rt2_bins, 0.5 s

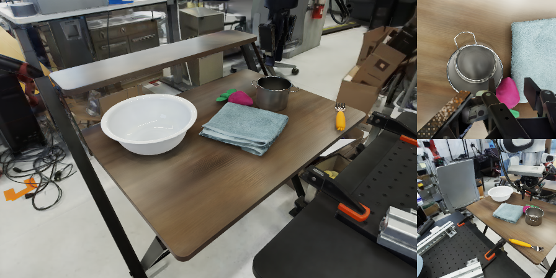R 600 -54 148, -3 2 -100, -24 97 2, 38. Camera 212 476 374, 62 -51 -59, -64 -77 -1

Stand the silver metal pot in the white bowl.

0 128 127 119 129 128 128 142
